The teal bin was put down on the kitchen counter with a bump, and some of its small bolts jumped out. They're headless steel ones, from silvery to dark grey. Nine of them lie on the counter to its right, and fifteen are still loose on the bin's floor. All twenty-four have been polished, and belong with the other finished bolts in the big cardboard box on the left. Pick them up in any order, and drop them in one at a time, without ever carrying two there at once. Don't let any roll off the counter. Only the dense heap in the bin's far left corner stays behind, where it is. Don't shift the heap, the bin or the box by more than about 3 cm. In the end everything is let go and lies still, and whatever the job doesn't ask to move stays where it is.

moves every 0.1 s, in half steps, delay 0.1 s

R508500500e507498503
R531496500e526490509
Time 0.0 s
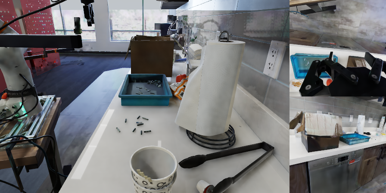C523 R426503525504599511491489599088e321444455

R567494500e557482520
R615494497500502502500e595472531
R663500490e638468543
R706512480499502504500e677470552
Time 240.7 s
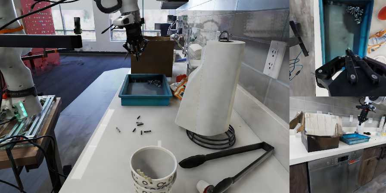C523 R494539480515598511599485499005e369442462

R492404632509500494496
R494406631509500494496
R494406629509500494496
R496406629509500494496
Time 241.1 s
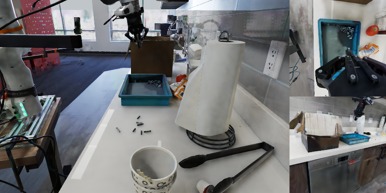C523 R496527500521597515598479498005e367441464

R496406629509500494496
R498408629509500494496
R501420616507500495496
R503434601506500497496
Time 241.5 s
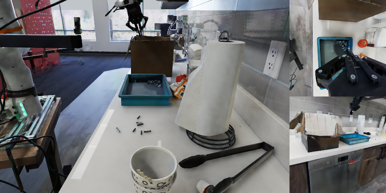C523 R496514520526594521596474497005e367442466

R506446588504500497496
R510458584502500498496
R510464586502500498496
R510470584500500498496
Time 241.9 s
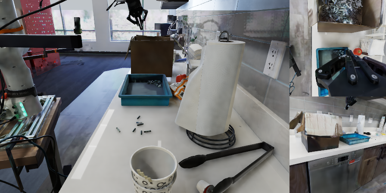C523 R497506535529592525596471496005e369442468

R510476588499502496496
R511482590499502496496
R511484590499502496496
R513488593501500494496
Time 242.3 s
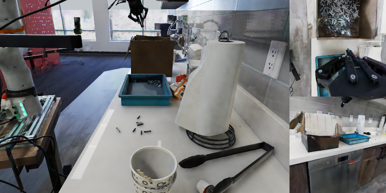C523 R498503548531591527595469495005e373444471

R518490594501500494496
R519492592501500494496
R520492596501500494496
R519492592501502494496
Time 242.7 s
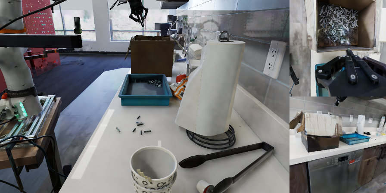C523 R499503562532590528595468495005e379447475

R518490584501502494496
R518490572501502494496
R515490558499500494496
R513490548499500494496
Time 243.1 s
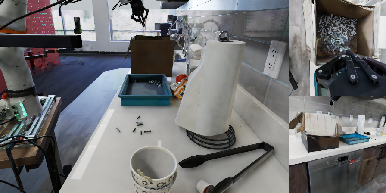C523 R501503573533590529594467494005e384450480

R511490539499500494496
R508490533
R506488529
R505488528
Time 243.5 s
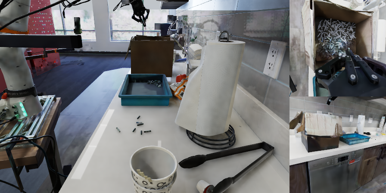C523 R502503579534589531594466494005e387453482

R503490526
R502492524
R499492518
R498492511
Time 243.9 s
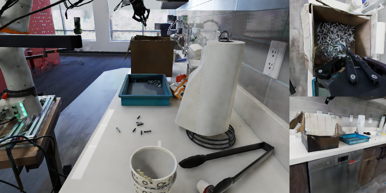C523 R503503582535588531594465494005e389454484

R497492505495502497496
R496492501495502497496
R494492501493502497496
R494492501495500497496
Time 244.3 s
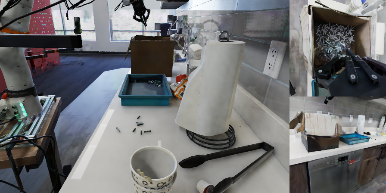C523 R504503583535588531593465493005e389455485

R494494501
R495496497
R499498492
R499498492
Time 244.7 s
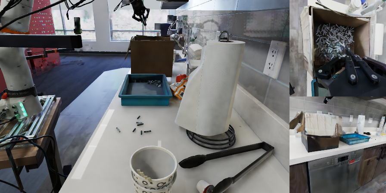C523 R503502584536588530593464494005e389455485

R499498494
R497498496
R497500496
R496500499
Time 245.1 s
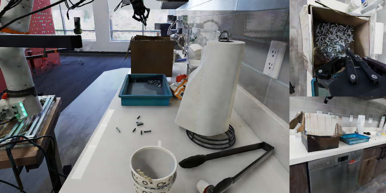C523 R503502584537588530593464494005e389455485

R496500499
R496500499
R498500498
R497500496
R497500496
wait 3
R498502498
R498502498
R498496498498500500516
R498490498500500500516
R498474476500500500514
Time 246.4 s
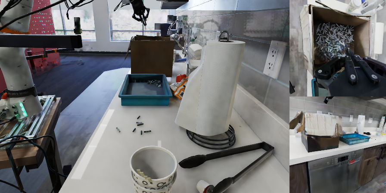C523 R503502583536588529593464494011e388454485

R497462452500500500505
R498468456
R496480466
R495492485
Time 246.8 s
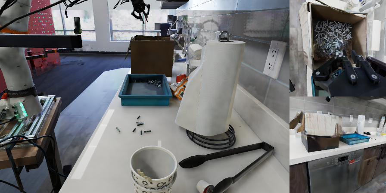C523 R503497578538588528593463493021e387453483

R494502499
R496506503
R497506505
R499502504
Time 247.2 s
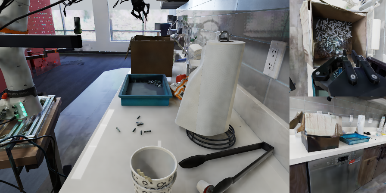C523 R502497577537589528593463493021e386452482

hold
R502498502
R503498504
R501498504
